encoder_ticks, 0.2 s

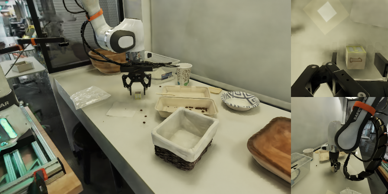R joints -4 30 0 -129 -1 159 -49, 531 -35 28, -1 1 -100, -71 70 1, 66. Camera 31 -670 413, 58 67 -45, 74 -67 -5
1998,2386,2050,586,2038,3855,1485,66

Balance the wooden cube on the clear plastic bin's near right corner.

1998,2386,2050,586,2038,3856,1484,25
